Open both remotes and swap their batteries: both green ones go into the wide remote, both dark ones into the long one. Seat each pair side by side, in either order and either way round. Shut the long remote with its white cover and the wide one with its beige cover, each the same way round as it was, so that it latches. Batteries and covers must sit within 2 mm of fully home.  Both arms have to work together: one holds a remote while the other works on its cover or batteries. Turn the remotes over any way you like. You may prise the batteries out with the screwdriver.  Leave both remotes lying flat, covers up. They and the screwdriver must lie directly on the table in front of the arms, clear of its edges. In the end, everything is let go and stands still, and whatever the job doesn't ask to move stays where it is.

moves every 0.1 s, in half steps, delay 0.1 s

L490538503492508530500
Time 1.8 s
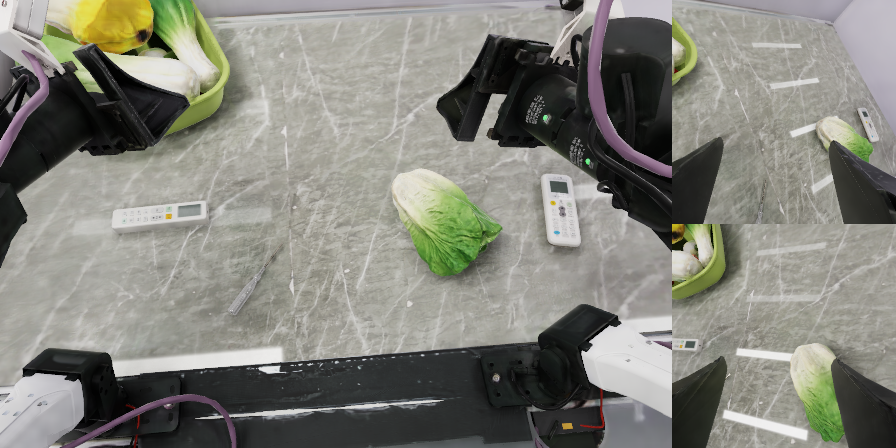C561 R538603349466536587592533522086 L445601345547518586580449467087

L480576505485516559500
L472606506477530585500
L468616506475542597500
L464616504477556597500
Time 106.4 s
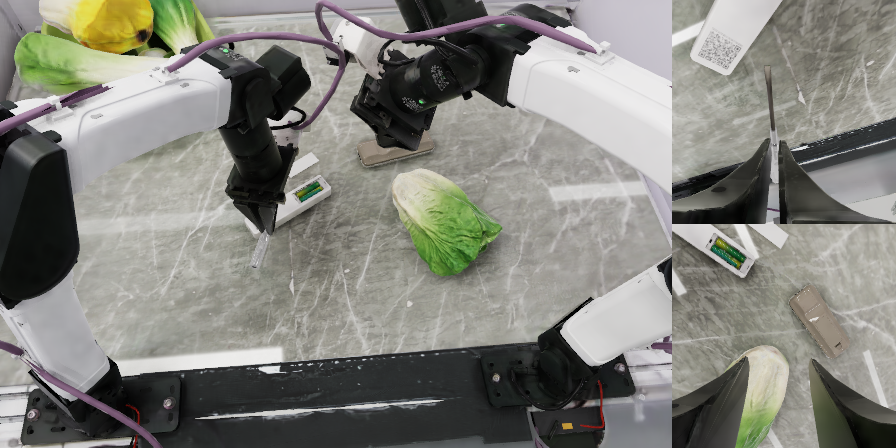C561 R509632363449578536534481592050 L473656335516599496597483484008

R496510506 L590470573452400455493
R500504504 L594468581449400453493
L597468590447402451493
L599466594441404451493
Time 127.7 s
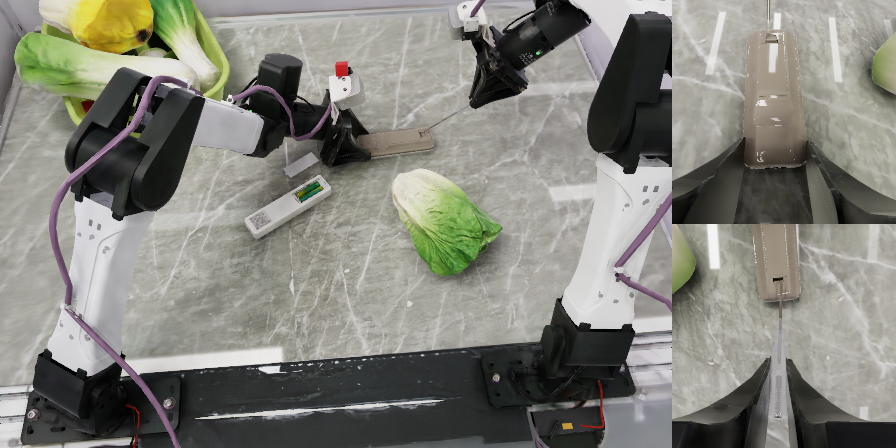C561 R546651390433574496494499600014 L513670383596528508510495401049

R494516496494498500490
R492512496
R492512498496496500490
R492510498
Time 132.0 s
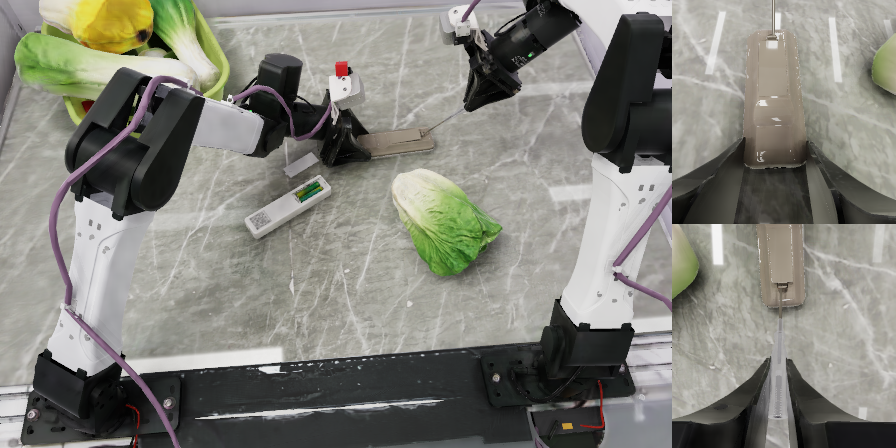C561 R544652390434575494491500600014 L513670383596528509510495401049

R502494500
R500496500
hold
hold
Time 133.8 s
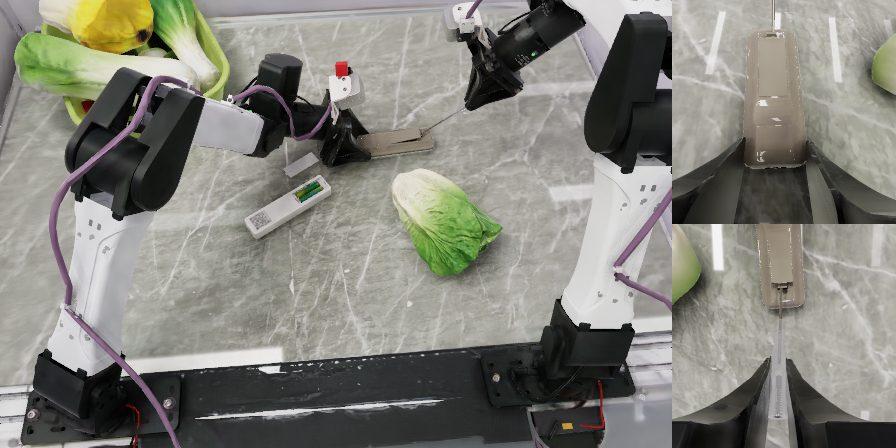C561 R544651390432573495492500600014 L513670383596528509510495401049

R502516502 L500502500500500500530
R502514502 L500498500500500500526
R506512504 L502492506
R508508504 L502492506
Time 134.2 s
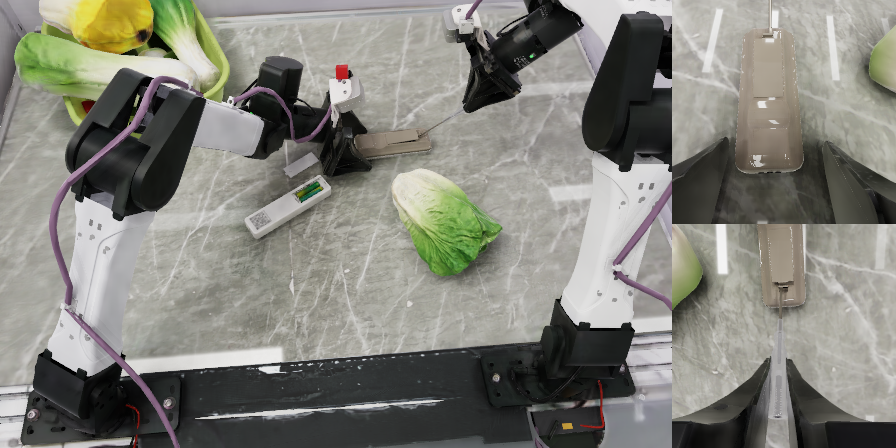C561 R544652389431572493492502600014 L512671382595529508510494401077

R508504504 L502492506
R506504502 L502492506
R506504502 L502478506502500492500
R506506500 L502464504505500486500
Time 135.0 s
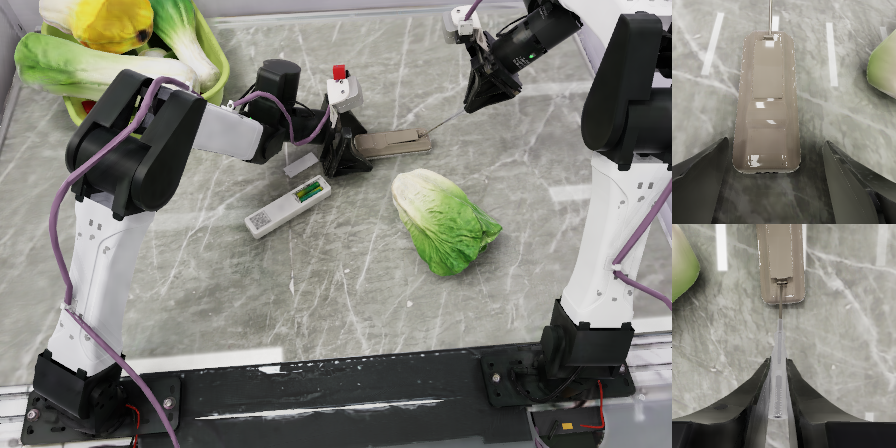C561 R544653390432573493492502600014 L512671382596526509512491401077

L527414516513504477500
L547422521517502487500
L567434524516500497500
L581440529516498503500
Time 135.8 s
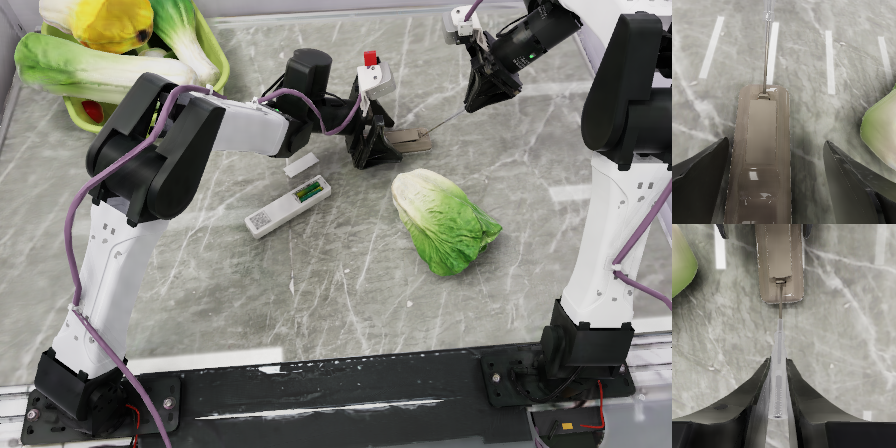C561 R544653390433574494492501600014 L525666383596526511514489402077

L539462524514498503500
L533456520516500499500
L531458516516504497500
L525464515516504497500
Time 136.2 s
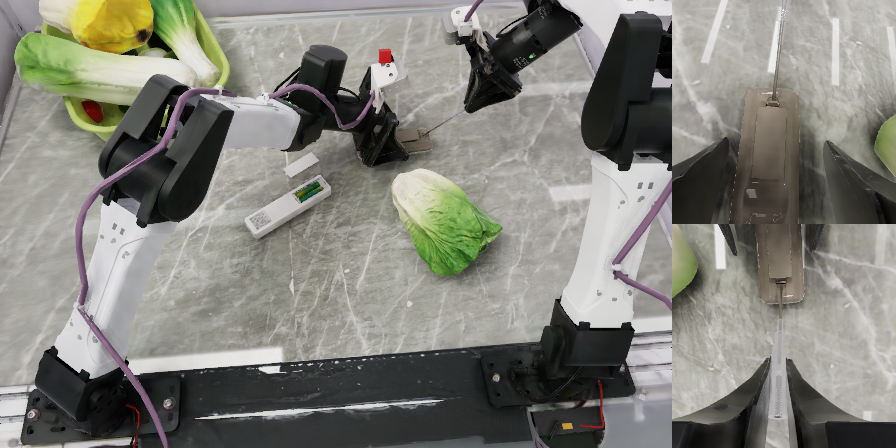C561 R544653390433574493492501600014 L528668385594532514518488402077

L523464517516504497500
L521464517516504497500
L521464517516506497500
L521460517518506497500
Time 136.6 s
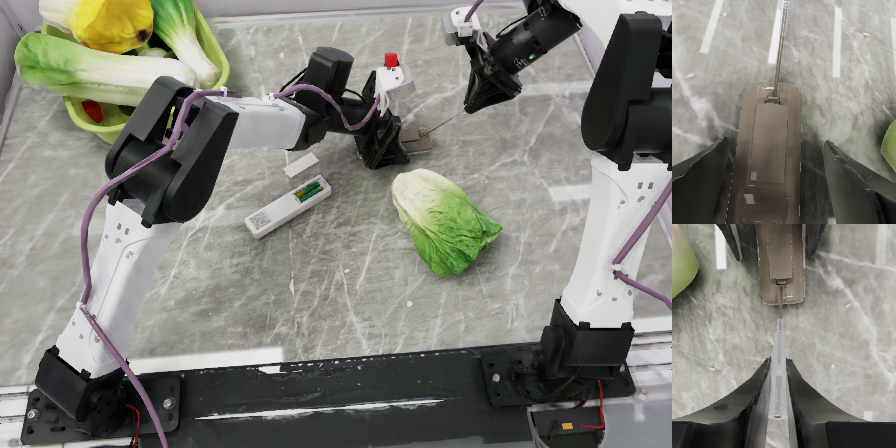C561 R544653390433574493492502600014 L528671385592537514520488403077

L521456517518506495500
L519456513516506493500
L517456513517506491500
L517454513515506489500
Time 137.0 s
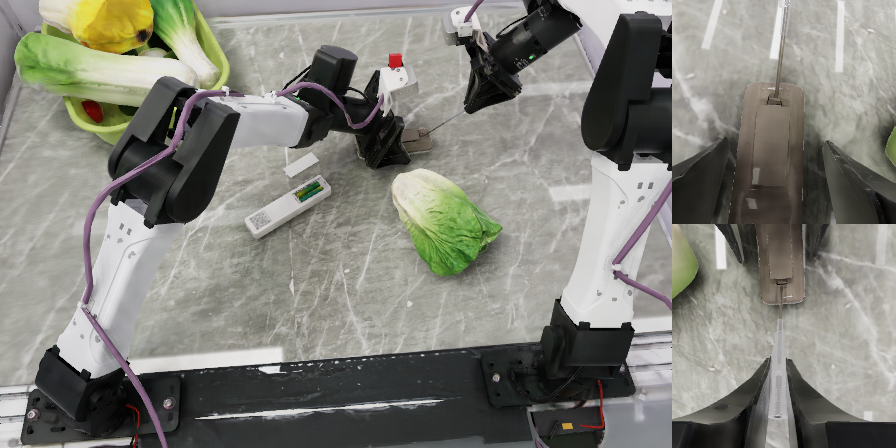C561 R544653390433574493492502600014 L528671385591539514519489402077

L517454513515506489500
L517456513515504489500
L515460511513504491500
L512468505510504493500
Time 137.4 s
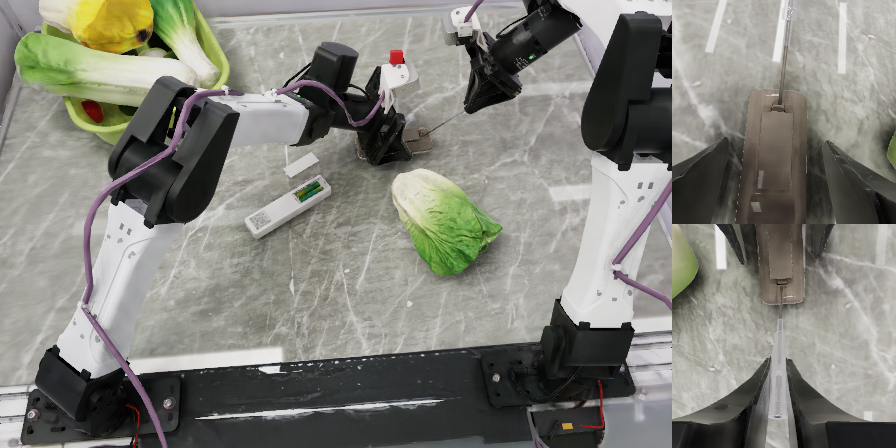C561 R544653390433574493492502600014 L529669386592537515519492402077

L510474503508504494500
L506480500504504494500
L504484500
L502486502
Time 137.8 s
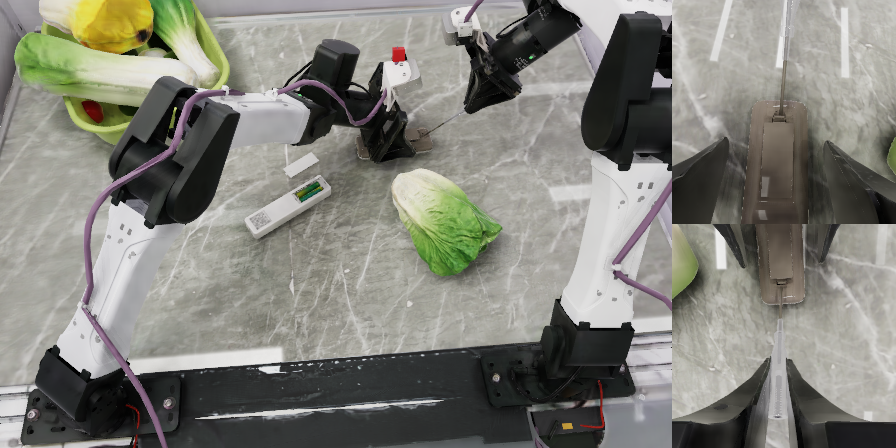C561 R544653390433574493492502600014 L531667386593535514517494402077

L500490502
L498494502
hold
hold
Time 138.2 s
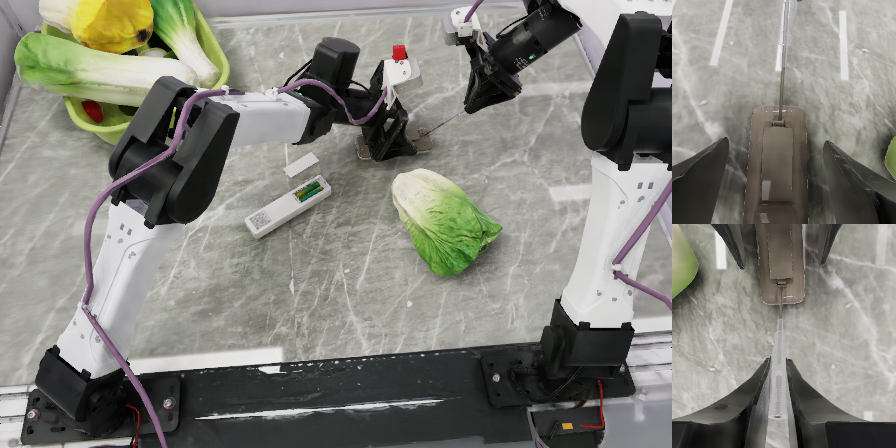C561 R544653390433574493492502600014 L531666386593534513516495401077

hold
L500498498500498500460
L500498498500498500460
L500498500500498500460
L496498500500498502477
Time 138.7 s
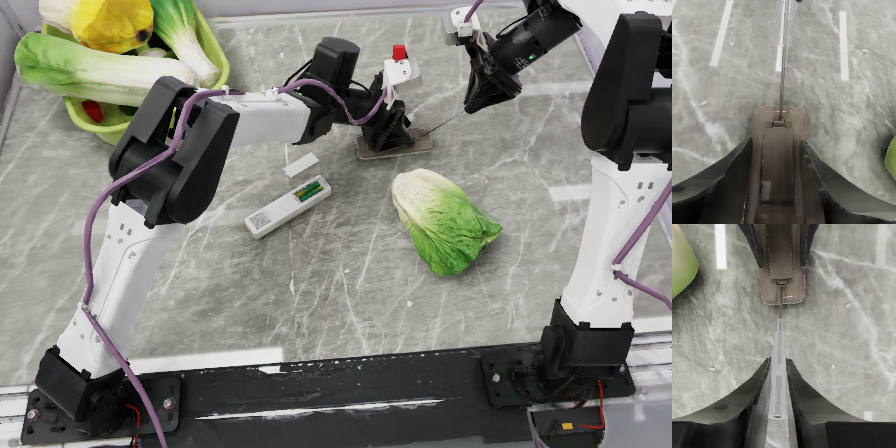C561 R544653390433574493492502600014 L531666387593534513516495401038

L496500500500498502482
L498500500500498502491
hold
hold
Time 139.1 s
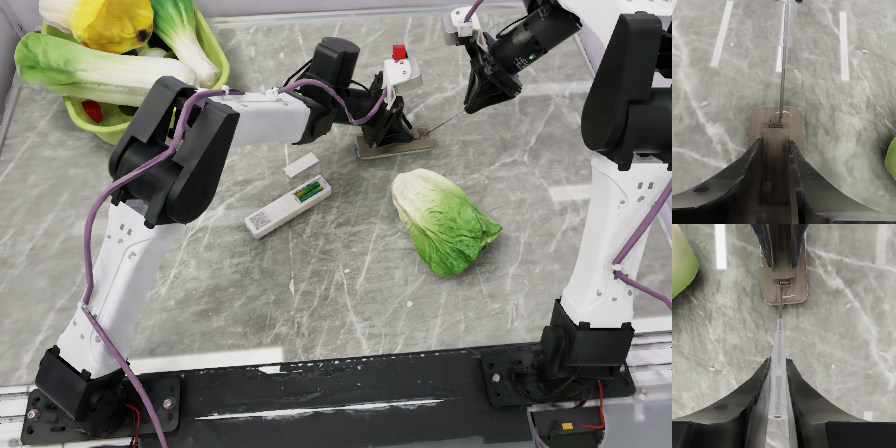C561 R544653390433574493492502600014 L531666387593534514516495401021

hold
L496500500500498502506
hold
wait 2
R498500502 L502500498
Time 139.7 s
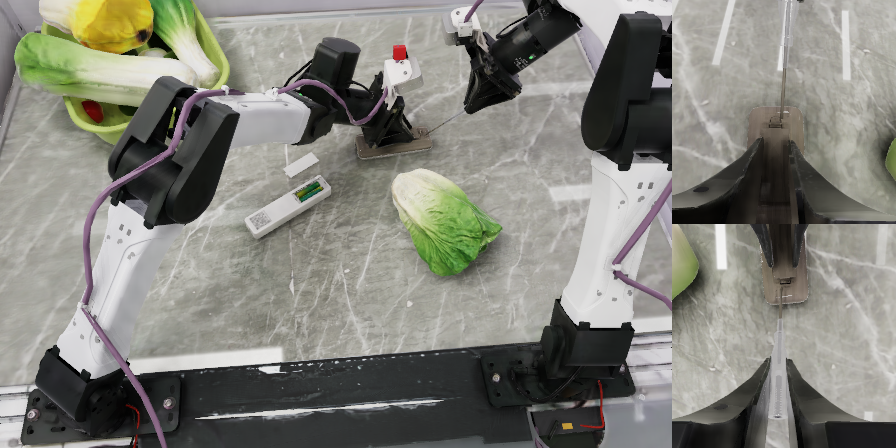C561 R544653390433574493492502600014 L531666387593534515517496402021

R498502502 L504500498
R498504502 L506500498
R496506502 L506500500
R496506502 L508500502
R496504502 L510500503
R498504502 L508500502
R498504504 L508500502
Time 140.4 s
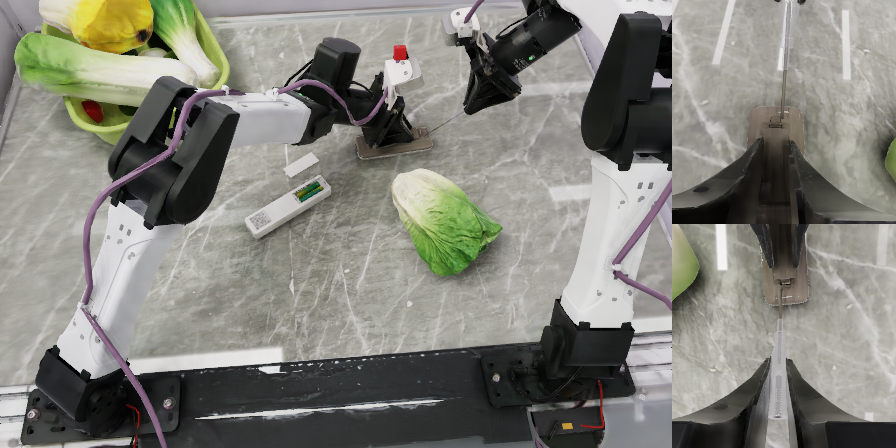C561 R544653390432573493492502600014 L531666386593534515517496402021

R498502504 L508492502500500496500
R498502504 L508484504500500492500
R498502504 L508484504500500492500
L508478504501502490500
L508474502503502488500
L508470502505502486500
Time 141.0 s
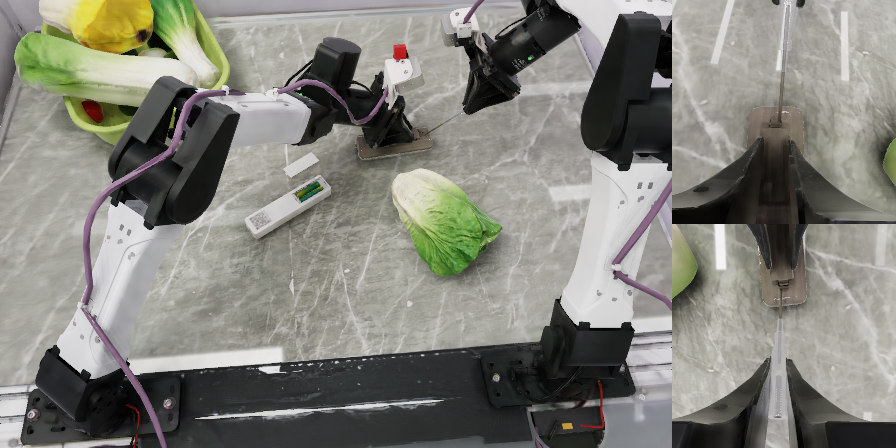C561 R544654390433574493492501600014 L531666386593534515518494402021

L510466501505504484500
L512458503507504482500
L512456501507504482500
L512458503507506484500
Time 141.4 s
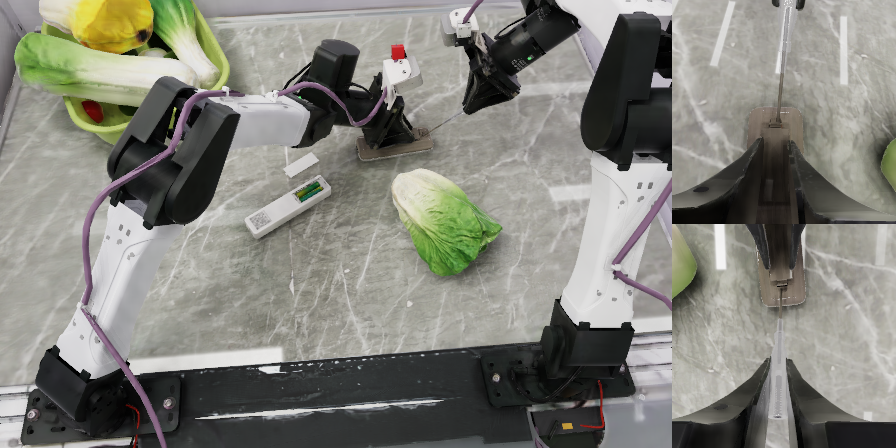C561 R544654390433574493492502600014 L531666386593532516519493402021

L512458503507506486500
L512460503507506486500
L512462503507506488500
L510470503507506488500
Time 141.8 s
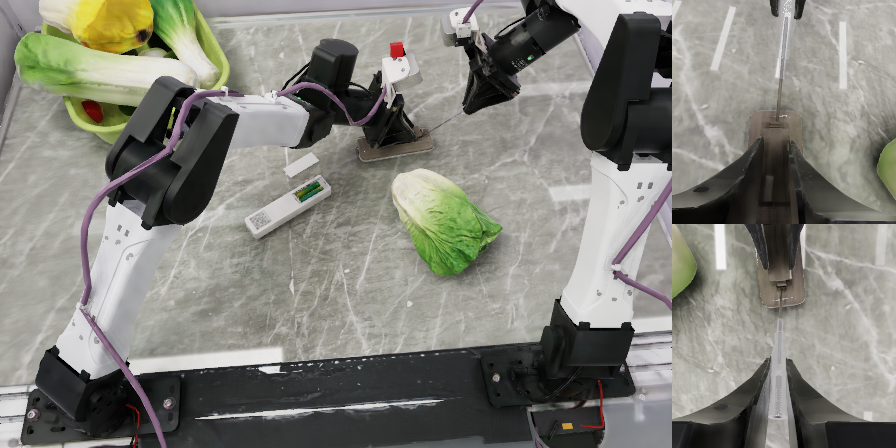C561 R544654390433574493492502600014 L532663386594529516518493402021

L506482502504504492500
L504490502502502496500
L500496504
L500500504
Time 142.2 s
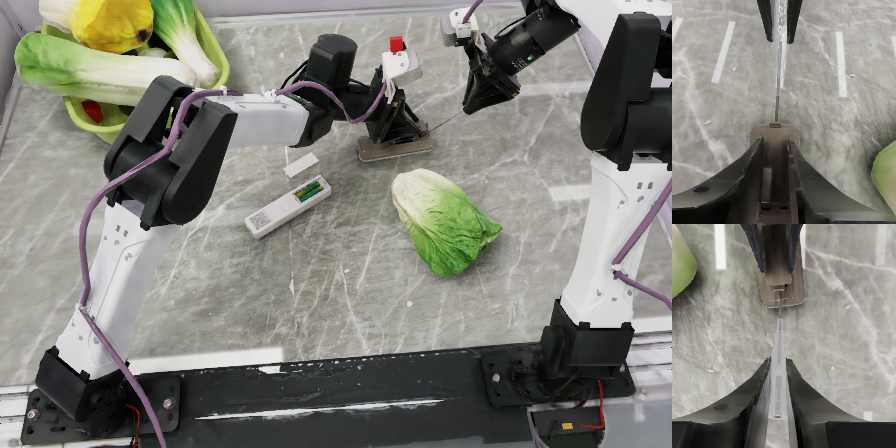C561 R544654390433574493492502600014 L533660386596525514516495401021

L498502504
L498502506
L498502506
L500502504
L498504504
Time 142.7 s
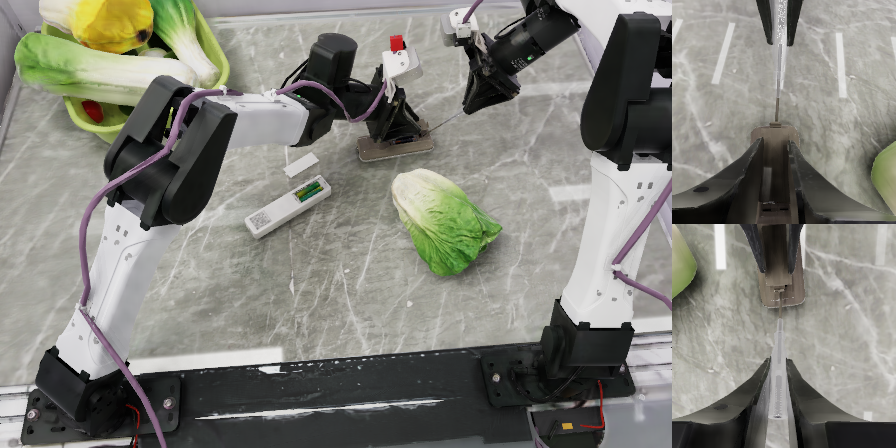C561 R544654390433574493492502600014 L533659386596525514516495401021

L496508502
L496508502
L496508500
L496508502
L498508502
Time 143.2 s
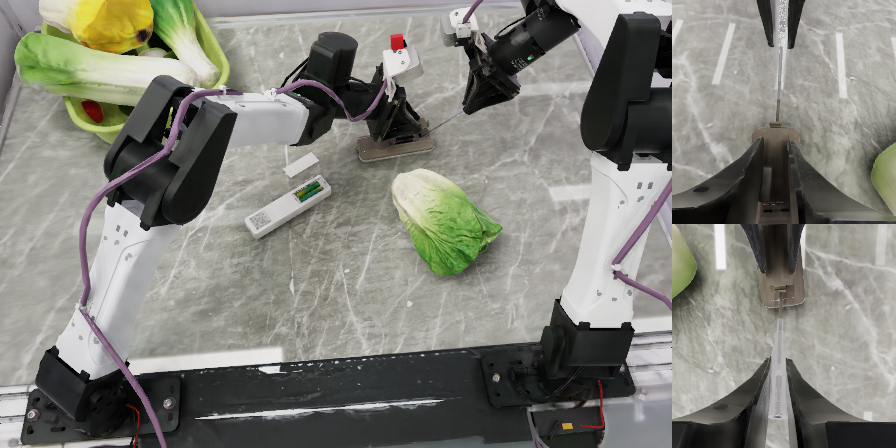C561 R544654390433574493492502600014 L533659386596525514516495401021

L498506502
L498506502
L498504502
L498504502
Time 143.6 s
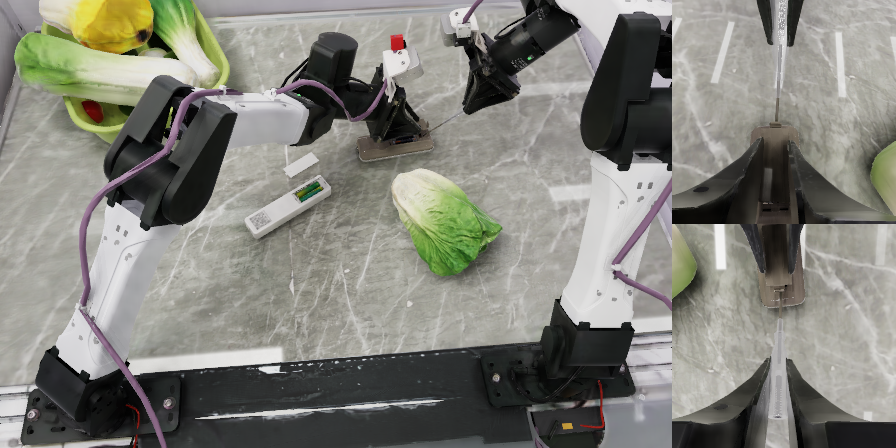C561 R544654390433574493492502600014 L533660386596525514516495401021

L498504502
L498504502
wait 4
R508484498502502500490 L500496498500500496500
R514468497506504500490 L500488498502500492500
R520452493510504499490 L500480500503500488500
R527436491512506499490 L500476502503502486500
R525428489500522496490 L491480522501504488500
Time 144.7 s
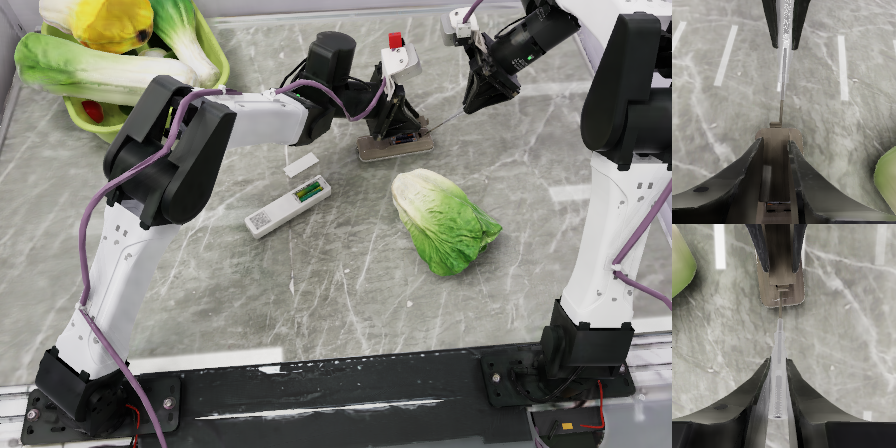C561 R544653390433574494492501600014 L533658387596523515517495402021

R525428489486540493490 L486484541501506488500
R517442491459566486490 L481488561501508490500
R508456492437588480490 L480502571498510492500
R505466490423606480490 L481536553492510498500
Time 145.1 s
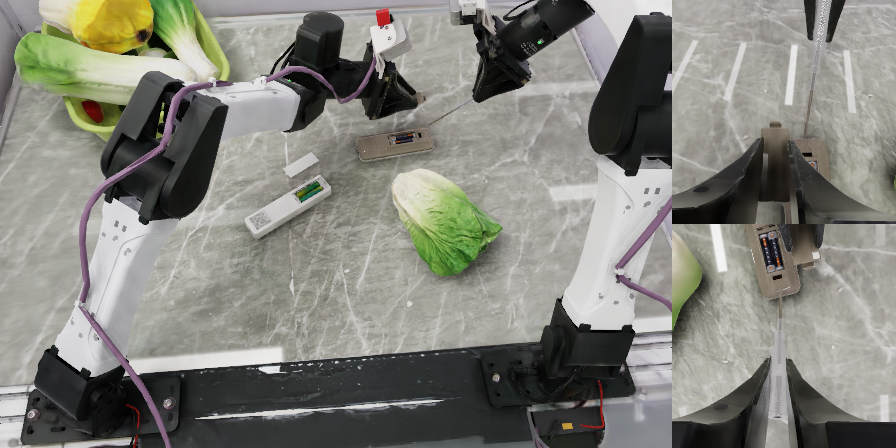C561 R547645391436577501509507599014 L530651396597516517517500401021

R497486486413616479490 L486560531488512503500
R493506478407624481490 L494578506485512511500
R495506480409628481490 L503580490485510513500
R497498484415632479490 L505578482489510515500
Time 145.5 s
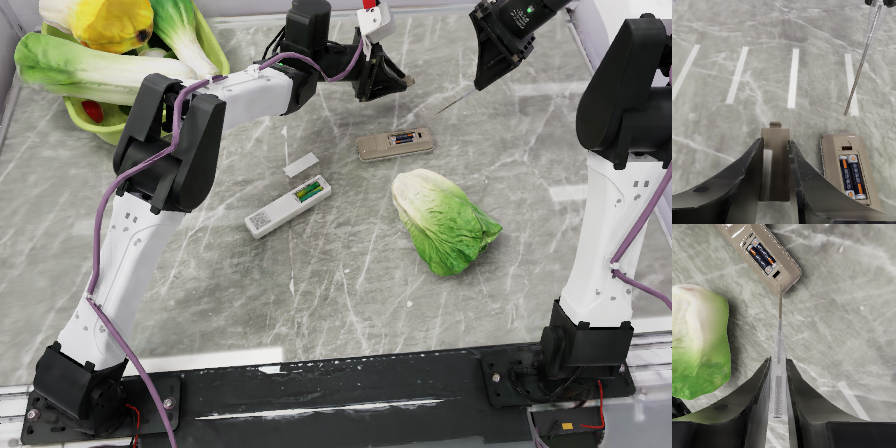C561 R549643393445583504557534575014 L527654404598515516516498401021

R497490488419634477490 L505578482491508518500
R497490490425636478490 L507576484493508518500
R495494490429638478490 L507574484493506518500
R493496490435640480490 L507572484493506518500
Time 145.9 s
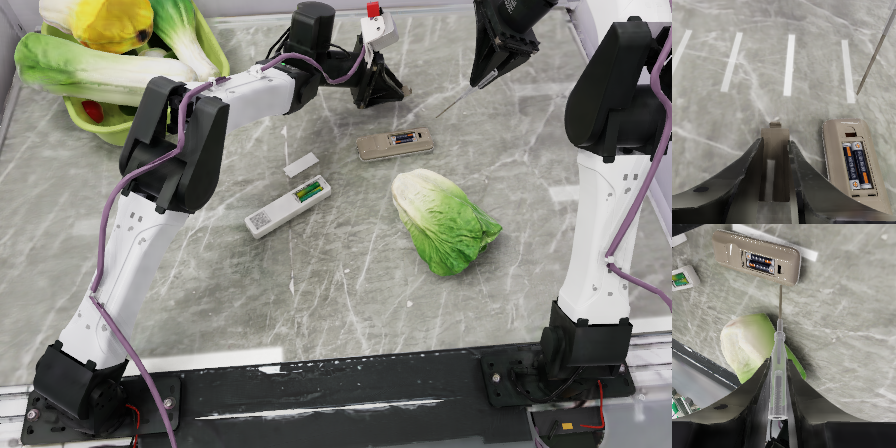C561 R551643392455589503589544515014 L527659404597522514515497401021

R494494496441642479490 L509570482493504518500
R494492498447644479490 L511570483493504518500
R494486498453646477490 L511570483493504520500
R496478498465638478490 L509562482493504516500
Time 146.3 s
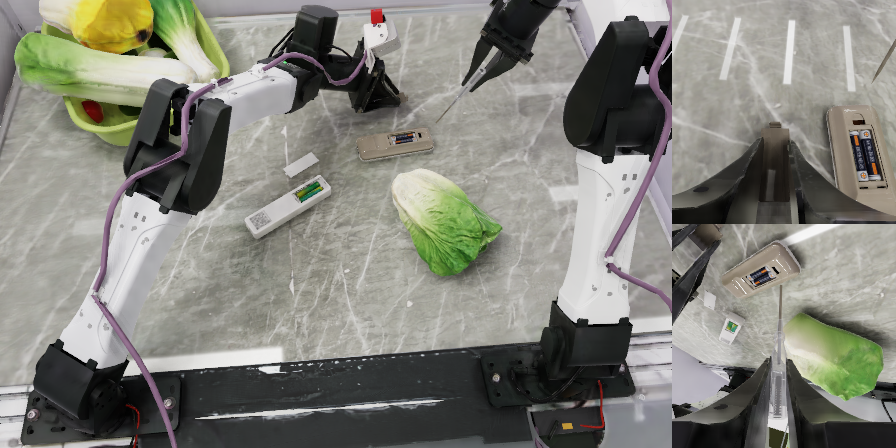C561 R551646387467595499576525440014 L526664405595528514515497401021

R498468502475630479490 L511554483493504512500
R500466506483624481490 L511546479494506508500
R504470508485620481490 L513542479494506506500
R506482506491588485490 L515538481496506506500
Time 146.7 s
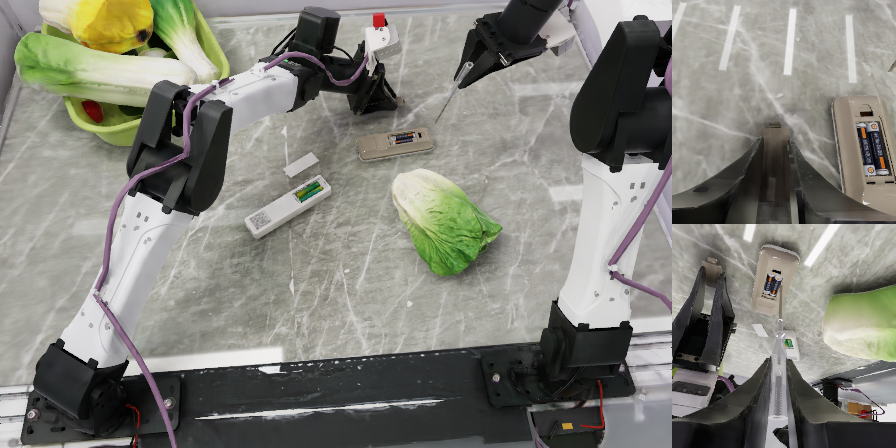C561 R549642385476597501538510408014 L525666405594532514516496401021

R510486507495558490490 L515538481496506504500
R512490505500532492490 L515534483496504504500
R512490501502518494490 L509524484
R512490499504510494490 L502510492
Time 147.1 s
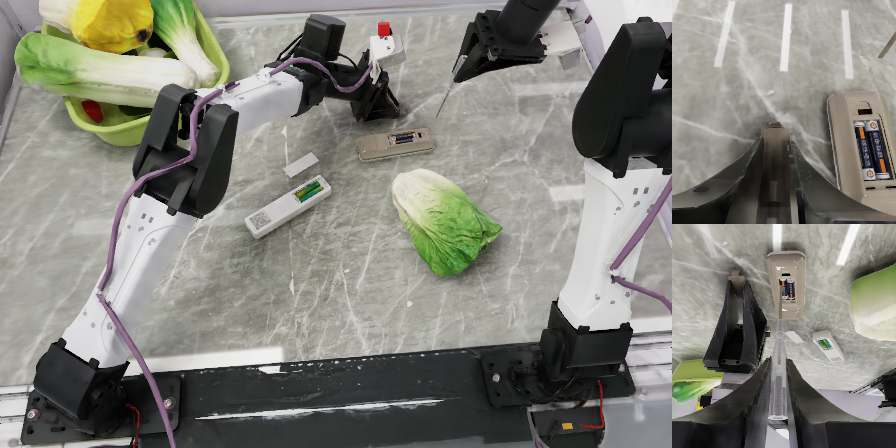C561 R548641385480598502512504401014 L527670403594533511514495401021

R510490497504506496490
R508490496504504496490 L496498502
R506488496
R506492498
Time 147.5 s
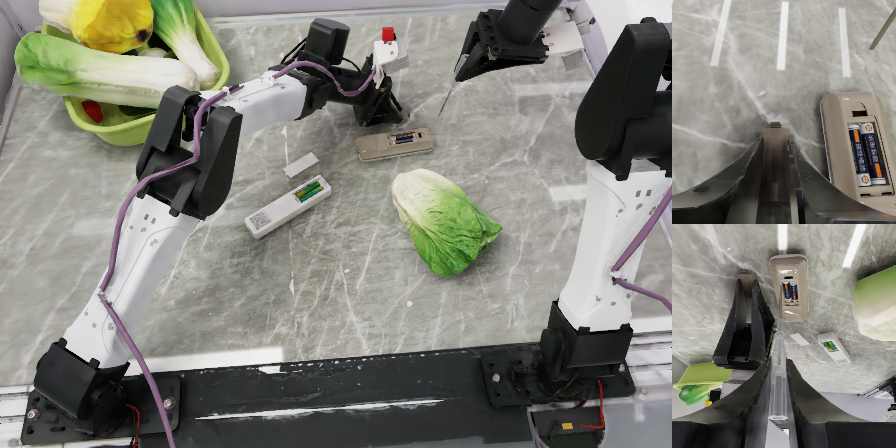C561 R549641384482598504508505400014 L528671402593534510513495401021

hold
R502506498 L498496502
R502506498 L498496502
R500504500 L498496502
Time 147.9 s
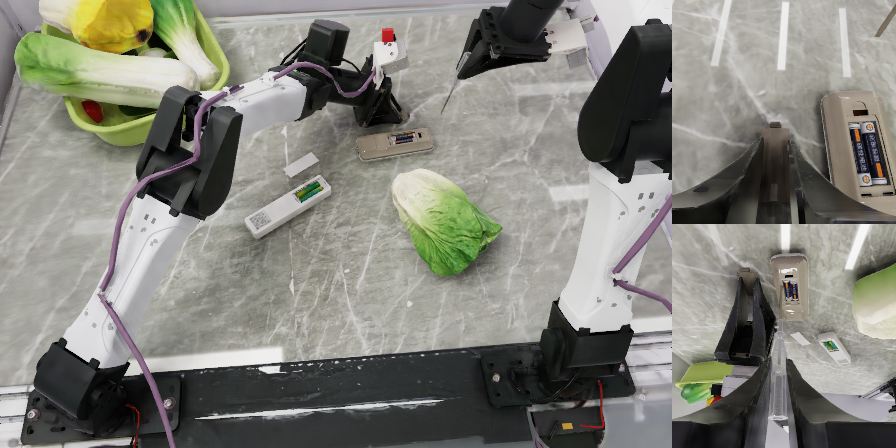C561 R549640384482598505508506401014 L528671402594534511513495401021

L498496500
L498496500
L498496500
L498496500
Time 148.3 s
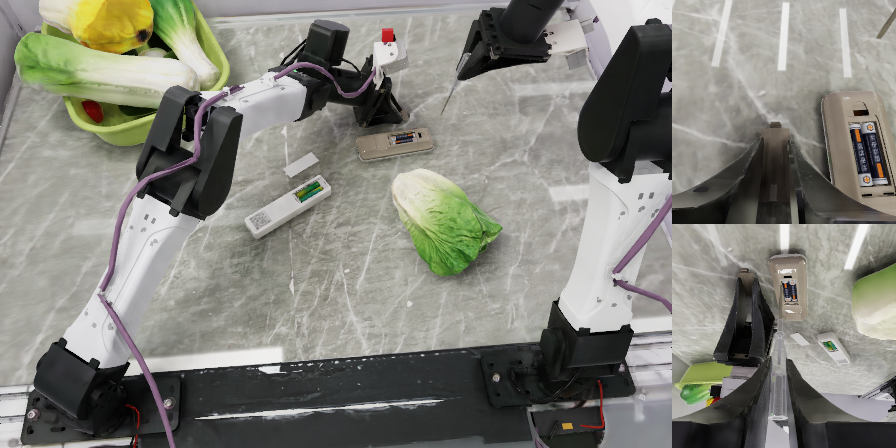C561 R549640384483598505508506400014 L528671402594534511513495401021

L498496500
L498496500
L498496500
L498496500
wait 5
R500504500
R500506500
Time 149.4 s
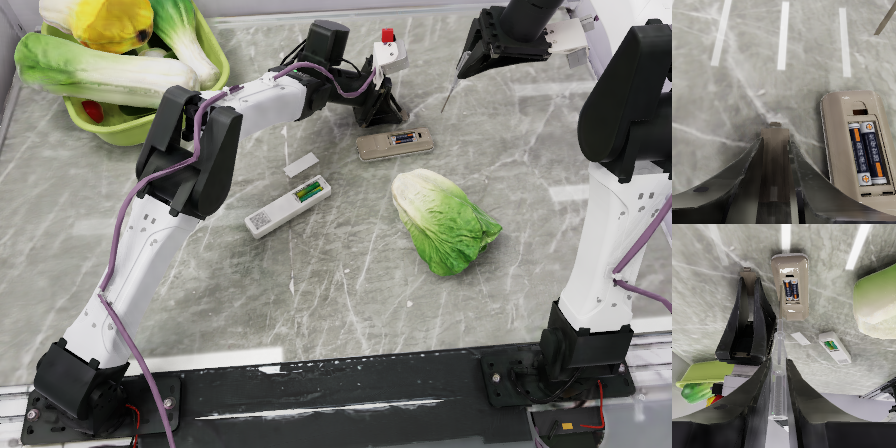C561 R549639384482598505508507401014 L528672402593534511513495401021

R500506500
R500506500 L500496502500500500517
R500504498 L500496502500500500517
L500496502500500500514
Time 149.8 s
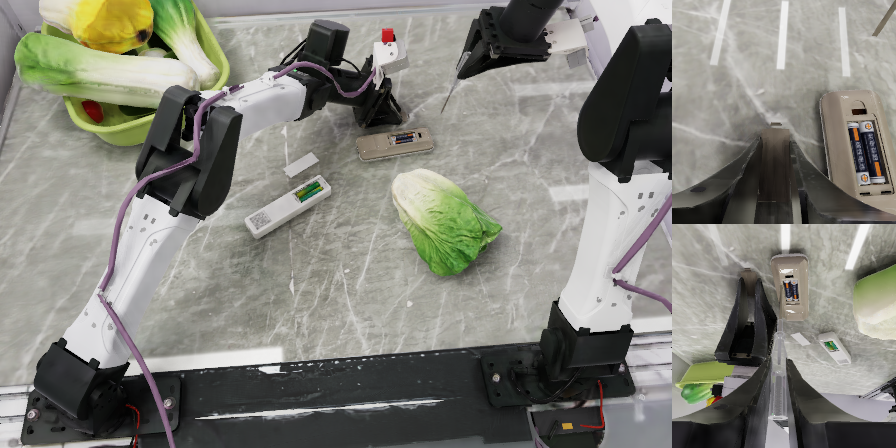C561 R549640384483598505508506400014 L528672401593534510513494401036

L502498504
L502496504
L502496504
L502496504
L502478504502500494500
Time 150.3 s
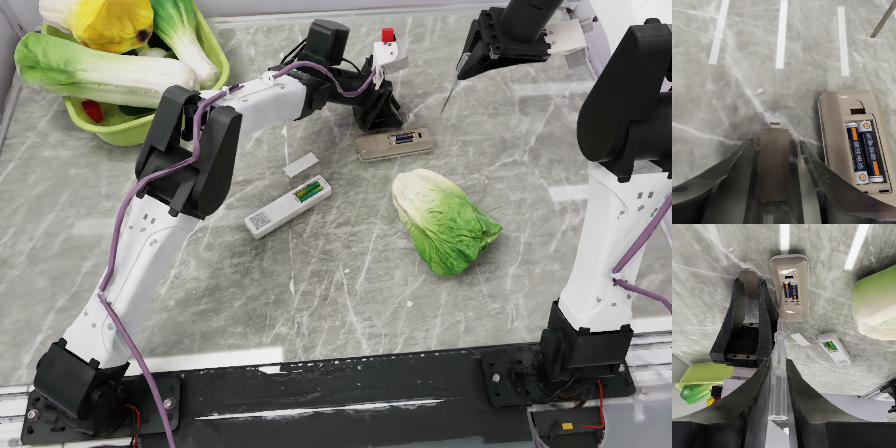C561 R549640384483598505508506401014 L528671401593535510513494401037

L502458504505500488500
L502438504505500482500
L502420504507502476500
L504402506510502472500
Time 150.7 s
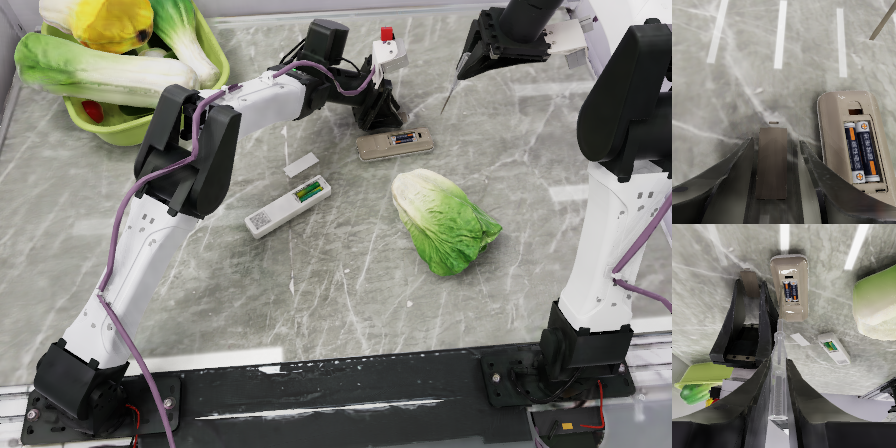C561 R549640384483598505508506401014 L527670401594533511515492401037

L506394504512504471500
L506396500512504471500
L506402496510506470500
L489428473509504474500
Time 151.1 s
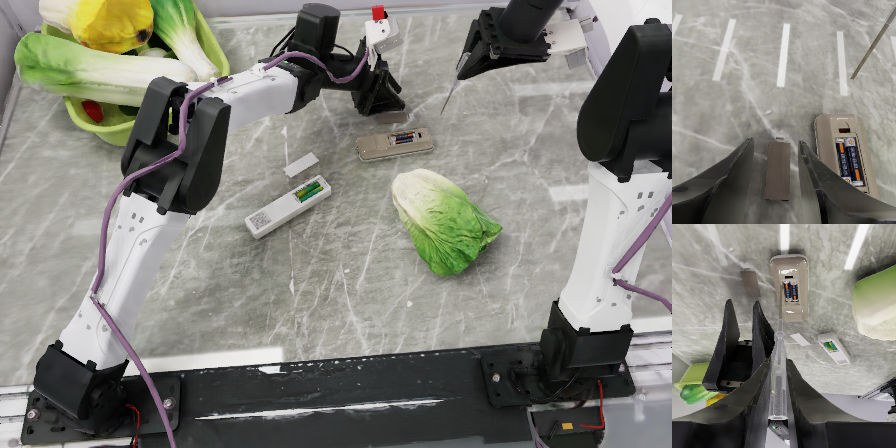C561 R549640384483598505508506401014 L527659402596525513515493401037

L475452453507502478500
L460472434507498482500
L458468434513498483500
R488512499498496500490 L457464438517496481500
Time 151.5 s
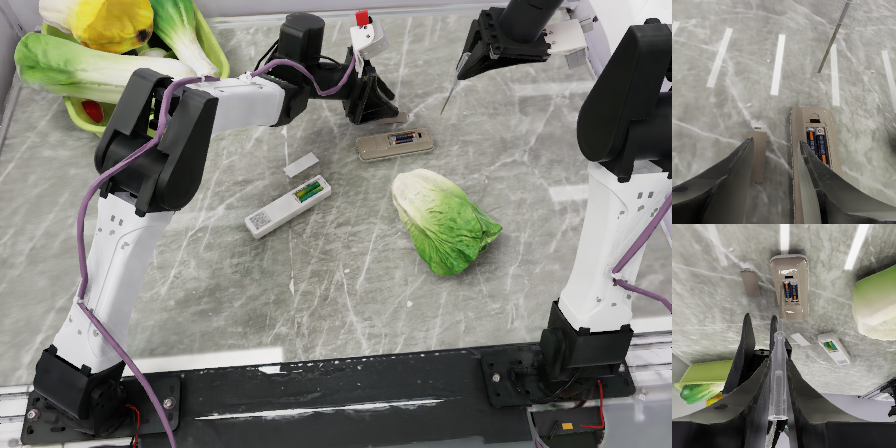C561 R549640384483598505508506401014 L522658394597520514516488402037

R474522501496492500490 L457464442519494481500
R464530502494488500490 L463468454519494483540
R454540503490484499490 L470476464519494485540
R464534504492486500490 L485484485517496487530
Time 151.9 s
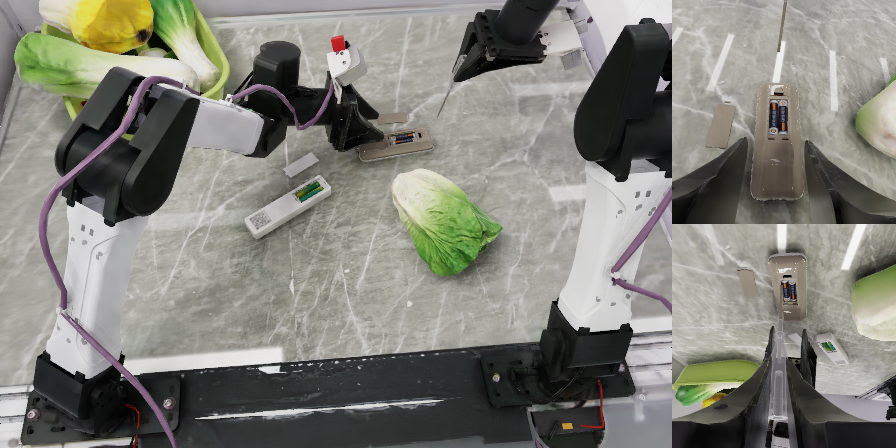C561 R547642384483598503511504401014 L515658384597516516518489402061

R478516507498492500490 L492494498515498491500
R490498505 L498500506512498493500
R496488506 L498512504508498494500
R496488506 L496528502504498502500
